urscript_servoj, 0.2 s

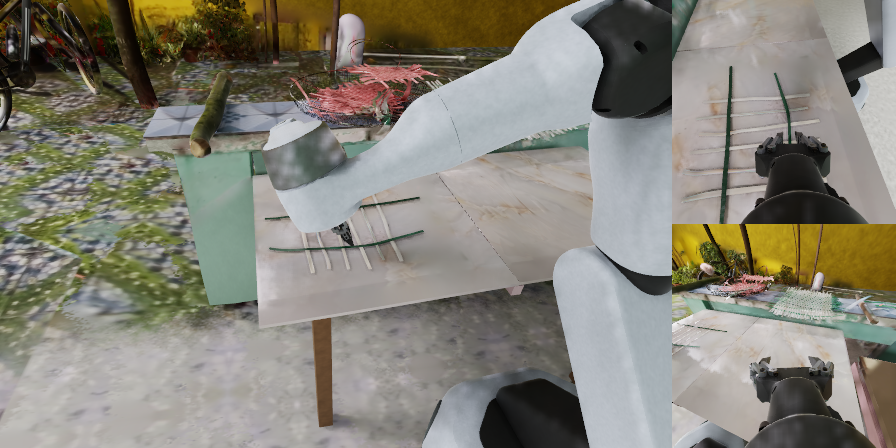R joints -117 73 70 136 23 -32 -37, 298 -322 187, 78 22 -58, 27 -96 -1, 90. L joints 50 -22 -3 -80 -2 -12 73, 360 396 29, -5 -43 -90, -99 11 0, 28. Camera -363 597 655, 77 -18 -61, -23 -97 0
servoj([-2.0356, 1.2671, 1.2223, 2.3735, 0.4028, -0.5627, -0.6530]) # right
rq_move(0) # right
servoj([0.8684, -0.3902, -0.0448, -1.4027, -0.0376, -0.2052, 1.2764]) # left
rq_move(175) # left

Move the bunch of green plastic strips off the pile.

servoj([0.8512, -0.3828, -0.0006, -1.3979, -0.0434, -0.2096, 1.2545]) # left
